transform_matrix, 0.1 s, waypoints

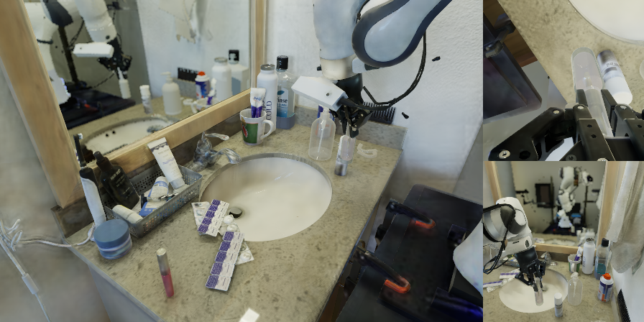R 351 -135 179, -14 -32 -94, 92 -39 -1, 21. Camera 127 571 511, 54 -66 -52, -78 -63 -1
matrix: 0.360 0.923 -0.138 0.351 0.867 -0.386 -0.315 -0.135 -0.344 -0.006 -0.939 0.179; gripper: 0.021

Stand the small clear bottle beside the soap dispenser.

matrix: 0.302 0.949 -0.086 0.339 0.904 -0.314 -0.291 -0.157 -0.304 0.010 -0.953 0.172; gripper: 0.000
